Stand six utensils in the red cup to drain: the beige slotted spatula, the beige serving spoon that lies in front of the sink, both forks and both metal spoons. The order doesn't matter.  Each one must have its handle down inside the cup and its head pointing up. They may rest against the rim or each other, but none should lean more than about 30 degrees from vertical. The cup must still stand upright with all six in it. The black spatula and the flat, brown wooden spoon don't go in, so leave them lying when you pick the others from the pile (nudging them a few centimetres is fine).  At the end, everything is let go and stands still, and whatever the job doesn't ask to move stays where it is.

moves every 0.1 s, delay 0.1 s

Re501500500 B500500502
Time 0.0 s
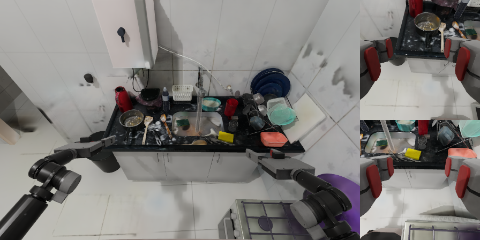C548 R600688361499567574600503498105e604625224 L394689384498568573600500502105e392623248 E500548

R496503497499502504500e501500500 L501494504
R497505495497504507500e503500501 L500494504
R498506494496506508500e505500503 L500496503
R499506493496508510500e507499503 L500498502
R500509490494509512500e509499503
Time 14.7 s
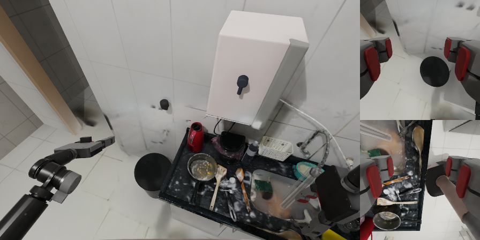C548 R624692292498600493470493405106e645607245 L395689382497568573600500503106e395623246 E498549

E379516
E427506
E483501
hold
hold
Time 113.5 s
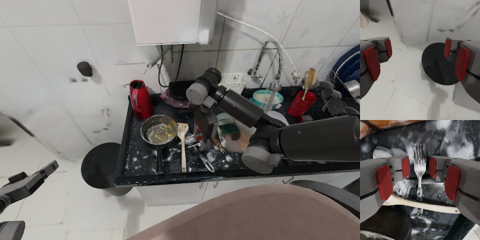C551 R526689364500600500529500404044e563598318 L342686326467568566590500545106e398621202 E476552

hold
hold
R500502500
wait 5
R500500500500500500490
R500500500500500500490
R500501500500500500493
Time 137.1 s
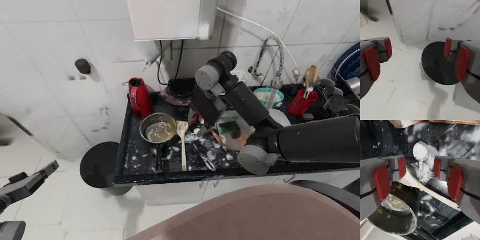C551 R521672377486598514550519416060e562599316 L343688329468568566590500543106e398621204 E476552

R500497499e497504503 L500507500e500509500
Re498504503 L500508500e500509500
R500497500e497504503 L500507500e500509500
R500497500e497504503 L500508500e500509500
R500496500e497504503 L500507500e499510500
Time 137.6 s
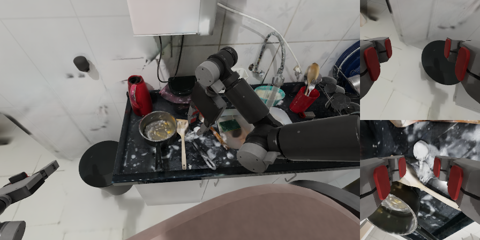C550 R523666381486598514550519415060e563595321 L344685334468568566590500543106e398619209 E476552

R500498501e497504503 L500508500e500509500
R501497499e497504503 L500508500e500509500
Re498504503 L500508500e500509500
R500496500e497503504 L500507500e500509500
R500498501e498502503 L500506500e500507500
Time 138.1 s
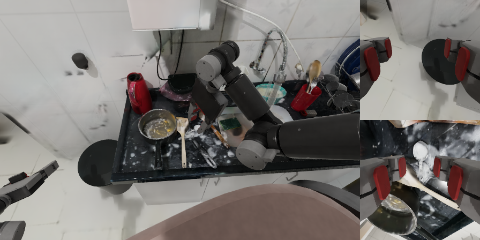C551 R518666377486598514551519416060e558596319 L340688328467568566590500544106e396622204 E476552

R500497500e498501502 L500504500e500505500
R500497500e498502503 L500503500e499506500
Re499502502 L500503500e500505500
R500498500e498501501 L500502500e500504500
Re498501502 L500503500e500505500
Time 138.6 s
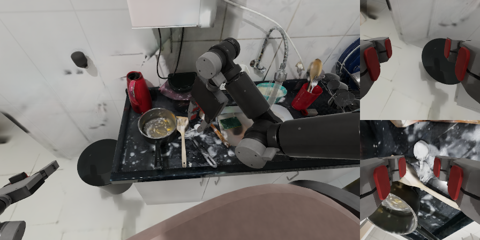C551 R518661376486598514550519416060e558593318 L340686328468568566590500544106e395620203 E476552

Re499502502 L500503500e500506500
Re499502501 L500503500e500504500
Re499501501 L500503500e500503500
Re499501501 L500503500e500504500
Re498502501 L500502500e499505500
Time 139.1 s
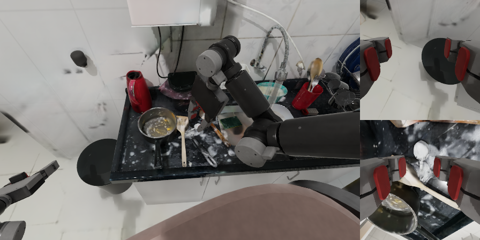C551 R518660377486598514550519416060e557592319 L340686328468568566590500544106e395620203 E476552

Re498503502 L500503500e499506500
Re499503501 L500504500e500505500
Re499502501 L500502500e500504500
Re499502501 L500502500e500504500
Re499502502 L500503500e500505500
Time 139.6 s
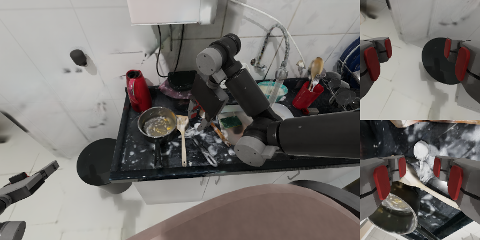C550 R520658376486598514550519415060e558591318 L341685329468568566590500543106e396619204 E476552

Re499503502 L500503500e500506500
Re499503501 L500503500e500505500
Re499502501 L500503500e500504500
Re499501501 Le500504500
Re499501501 Le499504500
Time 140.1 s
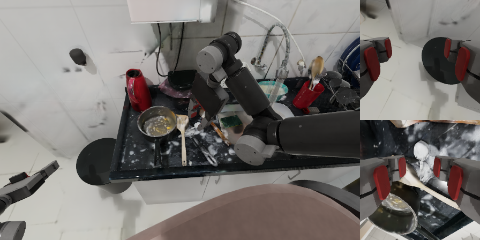C550 R520657376486598514550519415060e558590319 L342685329468568566590500543106e396619204 E476552

Re499502501 Le499504500
Re499502501 Le500504500
Re499502501 Le500504500
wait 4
R503506502498500498500
R507512504497500496500
R510516507496500495500
R511519508494500494500
R510515507495500495500
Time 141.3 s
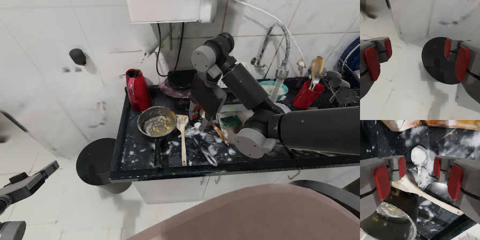C550 R523662378492599508551511415060e559586322 L341685329468568566590500543106e396619204 E476552

R508511506497500496500
R504506503
R502501500
hold
hold
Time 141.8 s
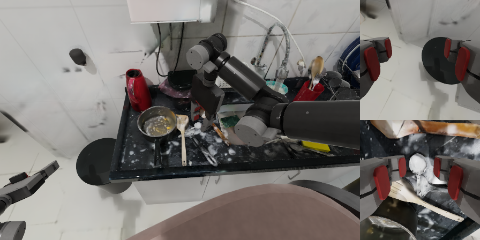C550 R525665379496600504551506414060e559579326 L341685329468568566590500543106e396619204 E476552

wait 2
R500504502499500499493
R499508504498499498493
R500508503498499497500
R501507502498500497500
R501505501
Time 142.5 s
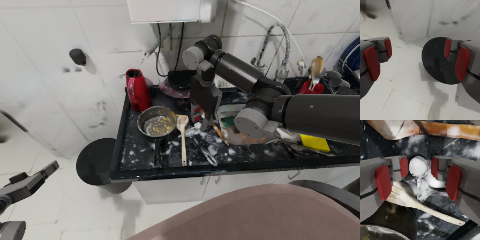C550 R525669380499600501552501414051e558573328 L341685329468568566590500543106e396619204 E476552

R501503501
R500503500
R501502499
hold
hold
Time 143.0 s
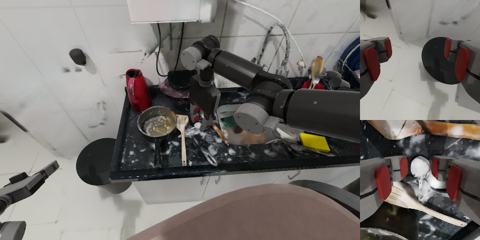C550 R525669381500600501552501414052e557569329 L341685329468568566590500543106e396619204 E476552

hold
hold
hold
hold
hold
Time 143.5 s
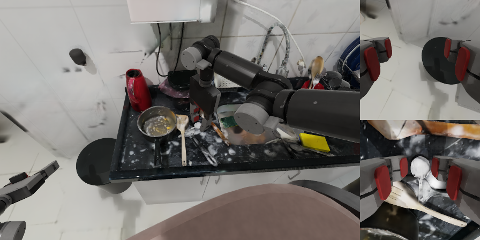C550 R525669381500600501552501414053e557569329 L341685329468568566590500543106e396619204 E476552

R500501500
R500502500
hold
hold
hold
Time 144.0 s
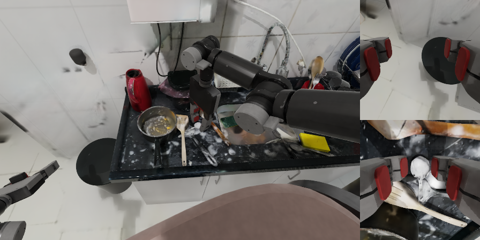C550 R525670381500600501552501414052e557569329 L341685329468568566590500543106e396619204 E476552

hold
hold
hold
hold
hold
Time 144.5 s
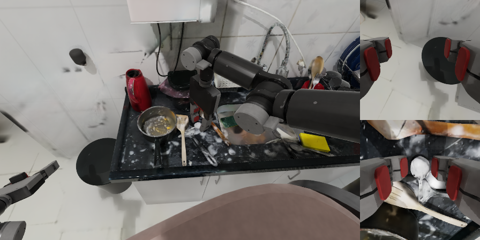C550 R525670381500600501552501414052e557569328 L341685329468568566590500543106e396619204 E476552

hold
hold
hold
R500502500
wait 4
R500500500500499500496
R500500499
R500501499500500500496
hold
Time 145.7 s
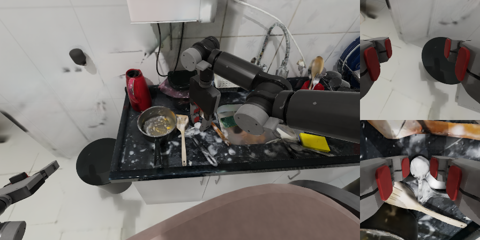C550 R525670381500600501552501415044e557569328 L341685329468568566590500543106e396619204 E476552

R500500501500500500496
R501501500
R501500500500500500509
R499501500
R500500501
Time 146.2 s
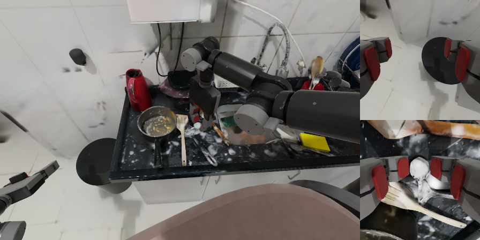C550 R525670381500600501552501415035e557570328 L341685329468568566590500543106e396619204 E476552

R502498501501500498500
R504497502502500497500
R504496503503500497500
R502498501
hold
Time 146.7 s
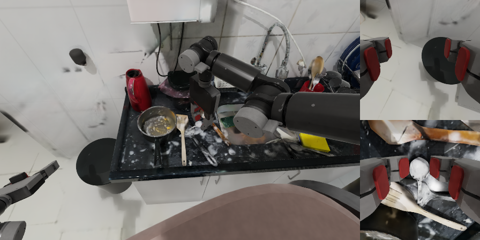C550 R526669382504600504552502415036e556571327 L341685329468568566590500543106e396619204 E476552

hold
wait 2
R505496504503500498500
R510493507506500496500
R510494507506500497500
R511495507505500499500
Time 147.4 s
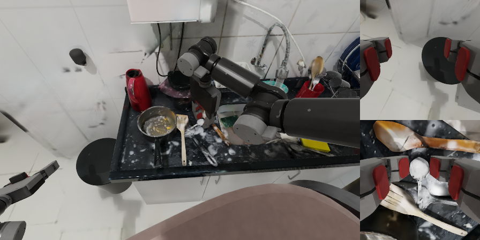C550 R529667384507599510552505415036e557576326 L341685329468568566590500543106e396619204 E476552

R513496508503500501500
R514497509502500503500
R513491509501500505500
R511487507500499507500
R510482507499499508500
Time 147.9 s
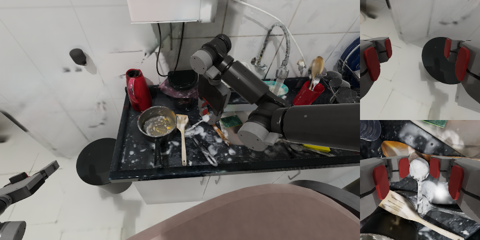C550 R536663388503599514552511415036e562583325 L341685329468568566590500543106e396619204 E476552

R509478506498500507500
R505488503499500503500
R500497503
R500500500e505501502
hold
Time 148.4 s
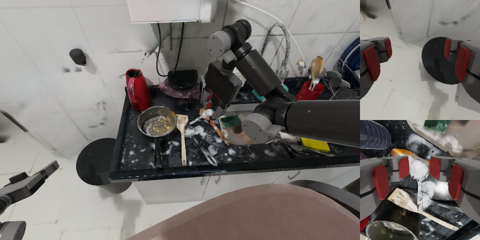C550 R539656390495599513552514415036e567582328 L341685329468568566590500543106e396619204 E476552

hold
hold
hold
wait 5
R500494500e501494500 L500493500e500493500
R500487500e501487500 L500486500e500486500
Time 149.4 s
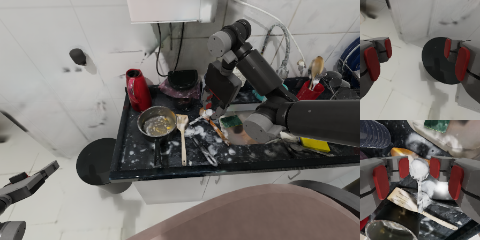C550 R539656390495599513552514416036e568581329 L342685329468568566590500543106e396618204 E476552

R500482500e500483500 L500482500e500483500
R500482500e500483500 L500482500e500483500
R500483500e500482500 L500483500e500482500
R500483500e500482500 L500483500e500482500
R500482500e500482500 L500482500e500483500
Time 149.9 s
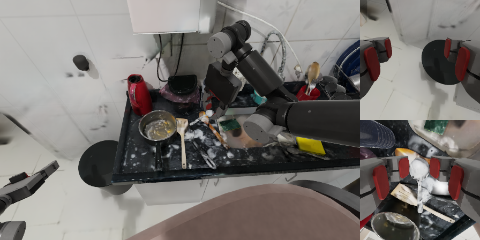C551 R539658390495599513552513416036e568583329 L342687328468568566590500543106e397620203 E476552

R500482500e500482500 L500483500e500483500
R500483500e500483500 L500483500e500483500
R500483500e500483500 L500482500e500483500
R500482500e500482500 L500482500e500482500
R500488500e500488500 L500489500e500488500
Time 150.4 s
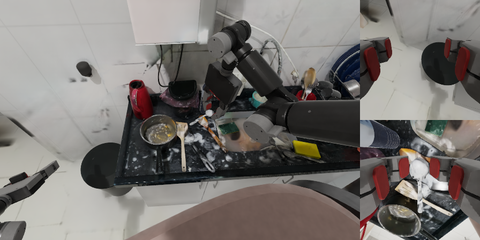C551 R538658391495599513553513417036e568584330 L341686326467568566590500544106e398620202 E476552

R500496500e500496500 L500496500e500496500
Re500499500 Le500499500
Re500499500 Le500499500
Re500499500 Le500499500
Re500499500 Le500499500
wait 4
R510499496502501496500
R519498492504502491500
R529498487506502485500
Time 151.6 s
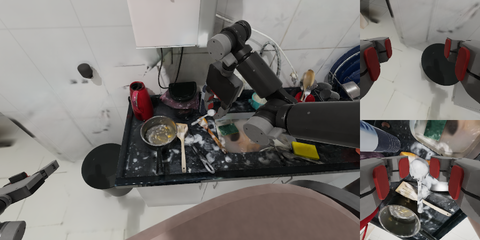C551 R542660387500599515551513415036e567588325 L341689327468567566590500543106e396623201 E476552

R539497483508503481500
R548497478509504477500
R555497475510504473500
R556497474511504472500
R556497474511504473500
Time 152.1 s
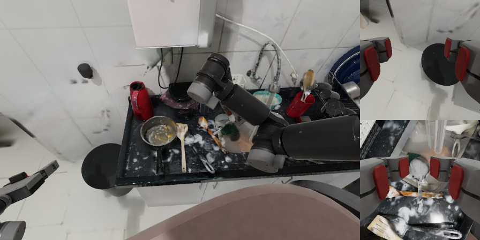C551 R568657376543585530549506413036e565601316 L341689327468567566590500543106e396623201 E476552

R558496477511504473500
R560495479511503473500
R561491487511501475500
R561489494510499477500
R561485503509496481500
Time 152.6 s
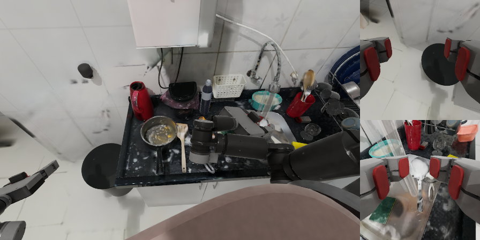C551 R599654366578547541546502411036e575614304 L341689327468567566590500543106e396623201 E476552

R559481511508494485500
R557479519506492489500
R553477526505489491500e564499489
R551474531505488493500e566492487
R549475531504489495500
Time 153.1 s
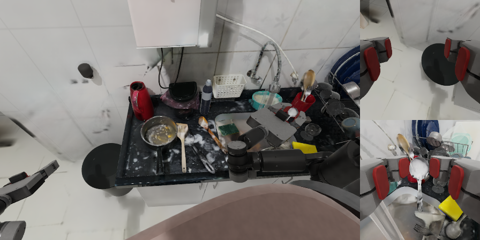C551 R629642376578522559560502420036e606616300 L341689327468567566590500543106e396623201 E476552

R548474533503488495500
R548474533503487496500
R548474533503488495500
R546475534503489495500
R539481535502492496500
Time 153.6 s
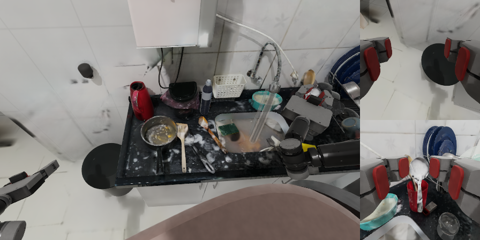C551 R655629394564512576576503436036e640596298 L341689327468567567590500543106e396623201 E476552

R534488535500495496500
R529494534500498498500
R524496533
R518497526
R513496519
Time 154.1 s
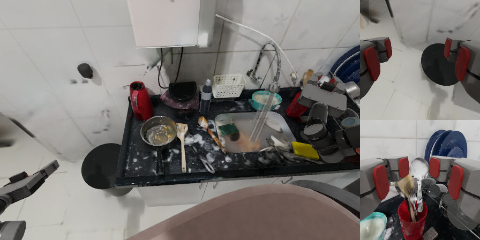C551 R671627412559510580580500440036e647577303 L341689327468567567590500543106e396623201 E476552

R507498509
R501498502
hold
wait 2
R500506499498500502500
R500512499496500504500
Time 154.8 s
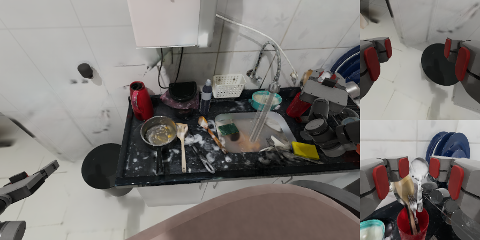C551 R674626416559510580580501440036e647575304 L341689327468567567590500543106e396623201 E476552

R500518499496499504500
R500523499496499503500
R500528499
R499531500
R499532501
